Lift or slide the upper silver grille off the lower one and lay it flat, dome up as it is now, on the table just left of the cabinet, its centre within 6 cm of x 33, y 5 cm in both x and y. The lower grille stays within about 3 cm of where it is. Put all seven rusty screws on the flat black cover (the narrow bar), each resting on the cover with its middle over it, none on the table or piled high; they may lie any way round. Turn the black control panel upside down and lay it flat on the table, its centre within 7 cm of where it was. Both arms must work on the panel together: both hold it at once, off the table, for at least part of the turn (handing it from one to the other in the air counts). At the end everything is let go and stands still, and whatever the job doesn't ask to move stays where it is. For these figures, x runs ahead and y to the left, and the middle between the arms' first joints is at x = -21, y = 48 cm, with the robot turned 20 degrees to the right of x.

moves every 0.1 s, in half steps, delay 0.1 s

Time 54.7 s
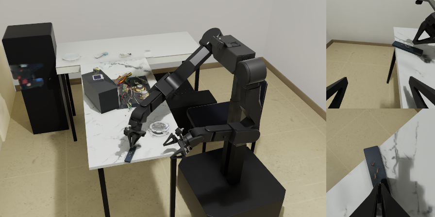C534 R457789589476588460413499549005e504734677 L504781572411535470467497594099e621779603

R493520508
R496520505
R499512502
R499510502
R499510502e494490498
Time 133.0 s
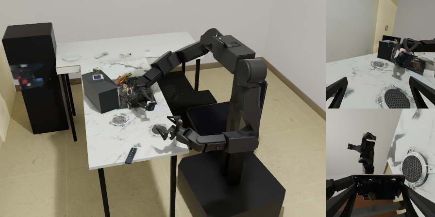C534 R483765652545520413481597512074e509734753 L498761611422487561562486577099e610771577

R522452461465512473490 L483484534506532513500
R514448467465514475490e564588470 L482484534504530512500
R513450471468514478490 L481484536504530512500
R515458476473512482490 L481484540505532515500
R503466491483506489490e539542476 L478482549507532515500
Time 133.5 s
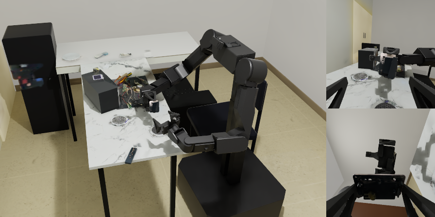C534 R489759643535490407503599490074e522754747 L496756620446474580584493554099e595767573

R496470499489502496490e529534479 L474480561510534514500
R493478502495502502490 L471488568507524509500
R494480504 L467496563503512503500e440484514
R496486505e520520486 L479502558501508503500e457486506
R498488506e527528478 L485508548497508501500
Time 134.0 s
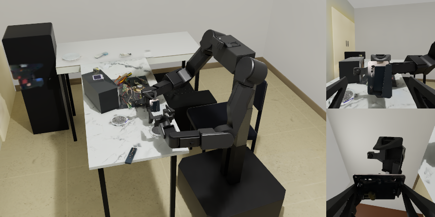C534 R489757642534485407506599486074e527760743 L492753634466465588593499536099e578764576

R497484501492502499490 L486500527
R503494499 L486498527
L488500528e480492503
R497500503e524524475 L488500528e478490501
Re527526472 L493500525
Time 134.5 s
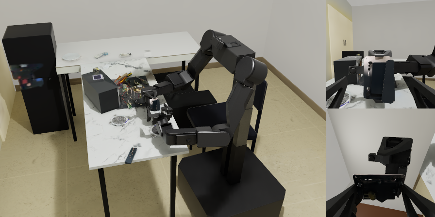C534 R489755642534484407506599485074e530763740 L489755641468466588594500534099e574763578

R497490497494504498490 L490498516
R504504499 L491498518
R502506505 L490496522
R501506504e518514485 L490496522
R501506503e515514486 L493496514
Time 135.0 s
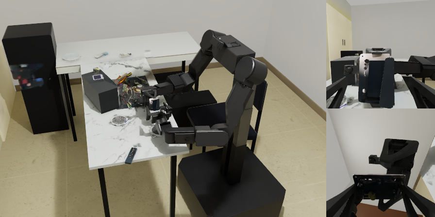C534 R489755642534483407506599484074e533765737 L488755644468466588594499534099e573763579

R497494497 L495496509
R501498496 L495496507
L495496507
L495496507
L496496505
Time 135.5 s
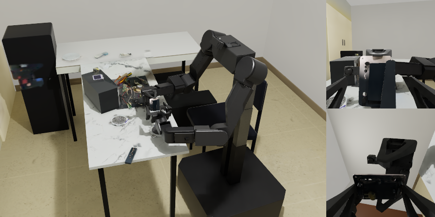C534 R489755642533483407506599484074e534767736 L488755645468465588594499534099e572763579

L496496505
L497496503
hold
hold
hold
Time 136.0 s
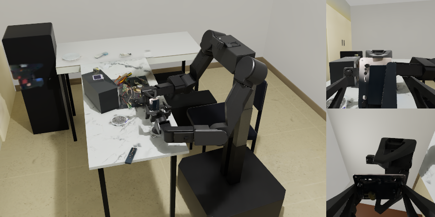C534 R488755642533483407506599484074e535767736 L488755646468465588594500534099e571763579

hold
L500500500500502500460
L500500500500502500460
L498500499500500500460
L500500500500500500476
L502502501500500500487
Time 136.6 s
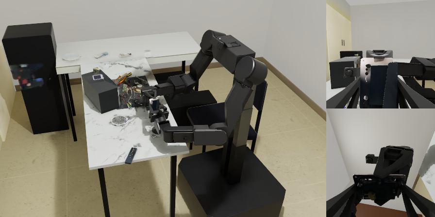C534 R488755642533483407506599484074e535767736 L487754645468466588594500534054e571762579

L502500501500500500488
L502502501500500500488
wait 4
R500500500500500500527
R500500500500500500527
R500500500500500500521
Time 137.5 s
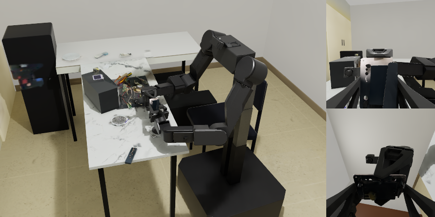C534 R489755642533483407506599484088e535767736 L487755645469466589594500534054e571762579

hold
hold
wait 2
R491498524500502500500
R482496549501504503500
R474492572503508503500
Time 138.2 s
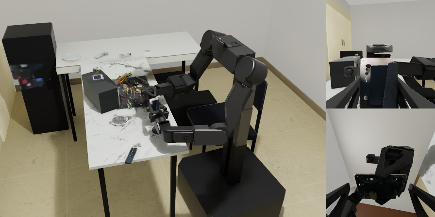C534 R488754643533483407505599484099e535767736 L487755646469466589594500534054e571762579

R471494587508510503500
R475492589508510503500e516488555
R479486582505510504500e519490547 L495504507494500498490
R479482577504514506500 L491510514487498495490
R479484582511512506500 L491508518487498493490
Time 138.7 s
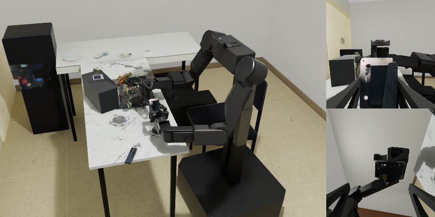C534 R481751660526487404501599487099e537764746 L487756646468470590594500534054e571762580

R476482585511512506500 L492508523484500492490
R477476583508514507500 L488510528479500493490
R480476580506514506500 L489512530479498493490
R482478579506512506500e519482543 L487506529479498493490
R480476580507512505500e516480540 L487502529479500494490
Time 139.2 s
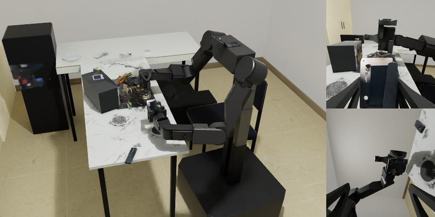C534 R475747677515495401495600494099e539759757 L483762652463490592593497537054e569763581

R479476577508514507500 L487504529479500494490
R480480580512512508500 L484502528480498495490
R479478582511512506500 L484500528479500493490
R478478579509514505500 L485502529479500493490
R478480579509514505500 L484500528479498494490
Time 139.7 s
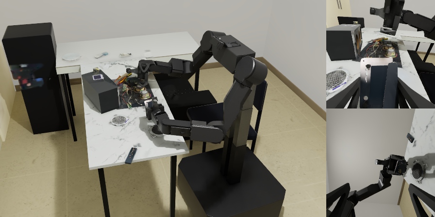C534 R469741694504501400489599500099e542755765 L480767658461512591592496540054e566762584

R478480579509514505500 L485504529479500494490
R475480580509514503500 L487502529479500494490
R477480581509512503500 L480506533474498491490
R478480579508512503500e506474530 L478508539470498489490
R486490552504508501500e507484517 L477508545470500489490
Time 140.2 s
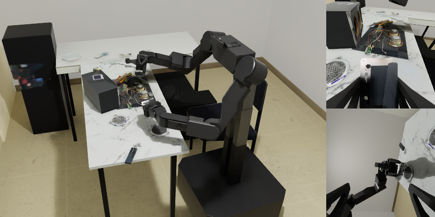C534 R464736710494507400484598508099e543749772 L476772664461537584590496544054e561761589

R492498527502506501500 L476510544468500489490
R499506510 L474520537467498486490
R501506509 L475526535467496486490e448464528
R501506509 L475534535465496485490e444458531
R501506509 L477540534462498487490
